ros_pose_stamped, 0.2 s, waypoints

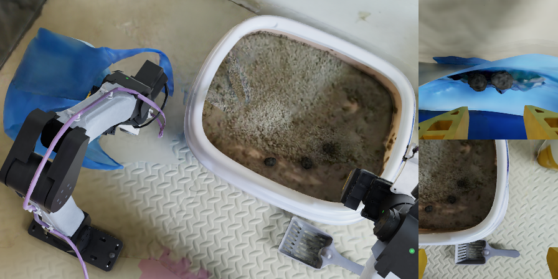R 278 -275 303, 45 1 -89, 0 -100 -1, 93. L 256 325 50, -6 70 -71, -97 -21 -13, 39. Camera 39 -65 1136, 24 11 -97, 41 -91 0
right_pose: {position: {x: 0.2779, y: -0.2752, z: 0.3027}, orientation: {x: -0.972, y: -0.001, z: -0.233, w: 0.004}}
right_gripper: {position: 0.0930}
left_pose: {position: {x: 0.2560, y: 0.3248, z: 0.0502}, orientation: {x: -0.734, y: 0.562, z: 0.254, w: 0.283}}
left_gripper: {position: 0.0392}

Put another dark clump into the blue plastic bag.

right_pose: {position: {x: 0.2778, y: -0.2752, z: 0.3028}, orientation: {x: -0.972, y: -0.001, z: -0.233, w: 0.004}}
left_pose: {position: {x: 0.2576, y: 0.2946, z: 0.0657}, orientation: {x: -0.745, y: 0.579, z: 0.229, w: 0.239}}
left_gripper: {position: 0.0400}
